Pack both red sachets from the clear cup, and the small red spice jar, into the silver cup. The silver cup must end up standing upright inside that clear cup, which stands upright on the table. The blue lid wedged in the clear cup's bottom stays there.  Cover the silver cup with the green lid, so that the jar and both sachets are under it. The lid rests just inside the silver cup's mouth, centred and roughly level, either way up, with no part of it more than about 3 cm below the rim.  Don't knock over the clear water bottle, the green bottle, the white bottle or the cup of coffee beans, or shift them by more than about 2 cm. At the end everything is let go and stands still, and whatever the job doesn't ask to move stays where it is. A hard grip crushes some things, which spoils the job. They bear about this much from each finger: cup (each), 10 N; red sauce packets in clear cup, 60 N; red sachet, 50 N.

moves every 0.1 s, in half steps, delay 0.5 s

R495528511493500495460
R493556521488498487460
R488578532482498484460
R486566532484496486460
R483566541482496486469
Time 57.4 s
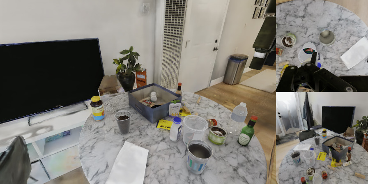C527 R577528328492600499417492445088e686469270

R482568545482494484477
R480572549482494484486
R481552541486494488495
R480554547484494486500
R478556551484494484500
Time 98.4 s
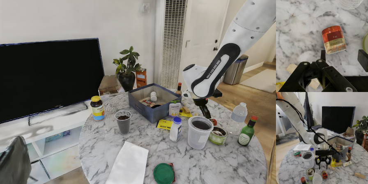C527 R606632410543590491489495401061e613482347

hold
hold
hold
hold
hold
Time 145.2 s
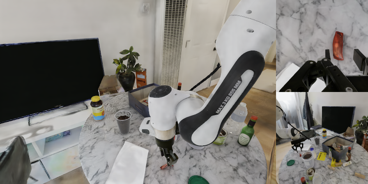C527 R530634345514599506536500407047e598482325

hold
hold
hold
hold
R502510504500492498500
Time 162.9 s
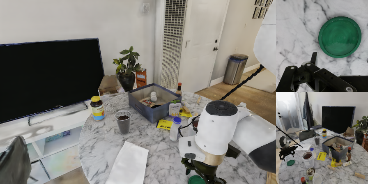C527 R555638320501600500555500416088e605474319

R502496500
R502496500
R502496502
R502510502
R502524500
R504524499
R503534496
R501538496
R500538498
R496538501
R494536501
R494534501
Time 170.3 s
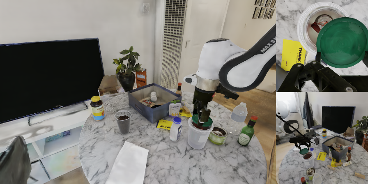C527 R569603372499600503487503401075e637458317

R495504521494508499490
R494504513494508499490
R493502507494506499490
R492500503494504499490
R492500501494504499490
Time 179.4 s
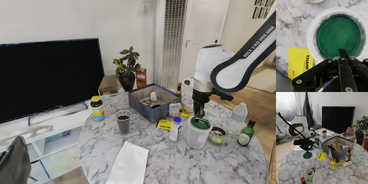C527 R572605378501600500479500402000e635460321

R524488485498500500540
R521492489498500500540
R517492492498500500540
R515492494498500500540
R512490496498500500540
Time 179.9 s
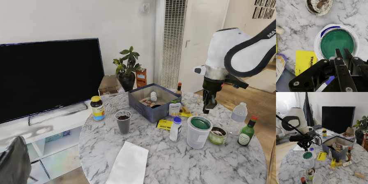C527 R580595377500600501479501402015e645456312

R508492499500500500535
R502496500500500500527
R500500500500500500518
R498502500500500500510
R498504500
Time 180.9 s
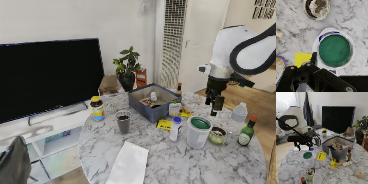C527 R583593375500600500479500402088e648455309

R498502502
R498502502
R498502502
R498502502
R498502502
R496502502
R496502502
R496500502
R496500502
R496500502
R496500502
R496500502
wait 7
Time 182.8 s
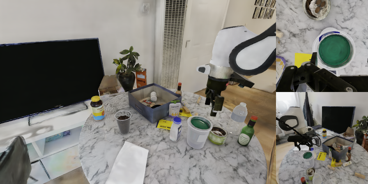C527 R583593375500600500479500402088e648455309

hold
hold
hold
hold
hold
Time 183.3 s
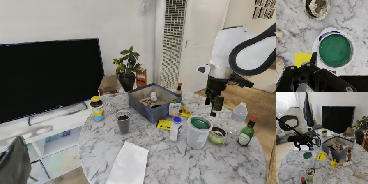C527 R583593375500600500479500402088e648455309

hold
hold
hold
hold
hold
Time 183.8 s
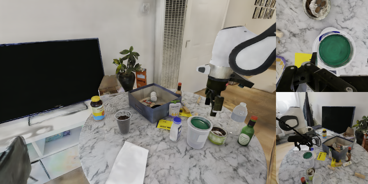C527 R583593375500600500479500402088e648455309

done
